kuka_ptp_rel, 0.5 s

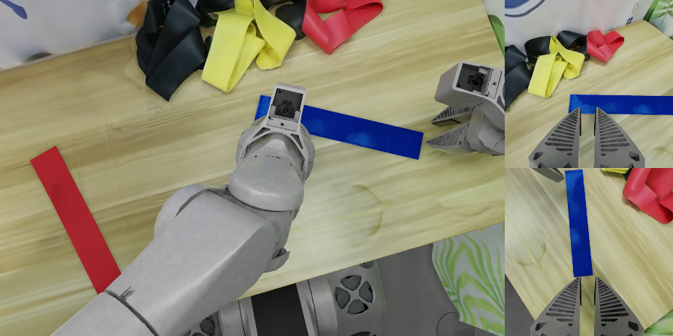R joints -11 -48 -80 -74 12 -53 69, 348 -306 59, 8 12 -99, 86 -51 1, 28. L joints -10 9 121 -68 -135 27 29, 411 -64 57, 45 -22 -87, -42 -91 1, 27. Base. Camera 242 20 763, 15 -3 -99, -20 -98 0

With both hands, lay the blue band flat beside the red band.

R: GRIP(28.3)
L: PTP_REL {A1 -3.80, A2 -0.49, A3 6.56, A4 -0.44, A5 -5.86, A6 -4.06, A7 -1.32}
L: GRIP(27.6)
